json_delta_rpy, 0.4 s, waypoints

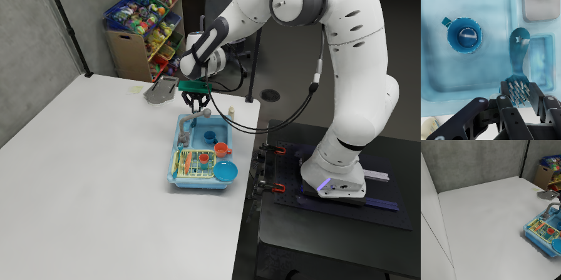R 544 -234 167, 1 18 -98, 100 8 2, 30. Camera 300 543 908, 14 -63 -76, -98 -22 0

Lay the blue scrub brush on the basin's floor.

{"arm": {"position": {"x": -33.1, "y": 9.2, "z": -50.1}, "rotation": {"roll": 8.0, "pitch": -0.2, "yaw": -6.1}, "grip": 0.00}}
